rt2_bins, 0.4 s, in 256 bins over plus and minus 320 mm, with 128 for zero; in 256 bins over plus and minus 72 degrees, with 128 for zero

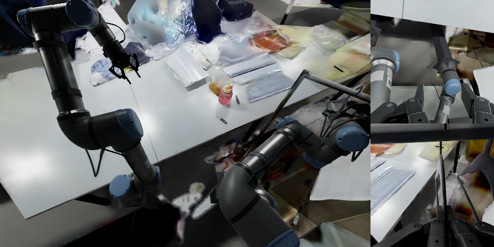R 188 -748 462, 62 -61 -49, -70 -72 1, 5. L 410 181 554, -41 -41 -81, 56 -82 13, 48. Camera -181 -19 1086, 52 -3 -85, -8 -100 -1

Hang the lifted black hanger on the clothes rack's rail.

0 129 126 126 125 125 128 254 128 128 128 128 128 128 115
